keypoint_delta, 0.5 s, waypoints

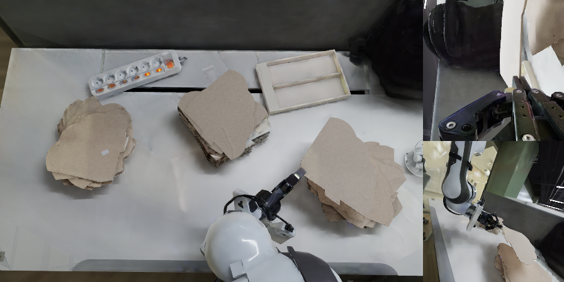R 245 1029 233, 74 13 66, -9 99 -8, 3. Camera 1193, 0 95 30, 100 0 0

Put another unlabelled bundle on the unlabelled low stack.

R556558481510512488509503488
